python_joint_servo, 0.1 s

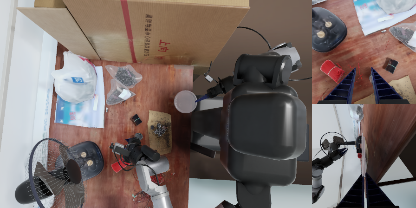R joints 41 -28 30 -82 5 -58 2, 106 -141 52, 88 45 -15, -13 -7 -99, 6. L joints -75 60 -79 -108 46 54 24, 487 119 159, 56 -19 -80, -31 -95 0, 38. Camera 340 -24 1163, 0 -7 -100, -100 -7 0
right.servo_j([0.710, -0.495, 0.517, -1.424, 0.079, -1.021, 0.041])
right.gripper.move(0.006)
left.servo_j([-1.308, 1.054, -1.379, -1.884, 0.797, 0.943, 0.427])
left.gripper.move(0.038)

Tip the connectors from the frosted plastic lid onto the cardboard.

right.servo_j([0.565, -0.396, 0.517, -1.073, 0.073, -1.264, 0.025])
right.gripper.move(0.000)
left.gripper.move(0.040)
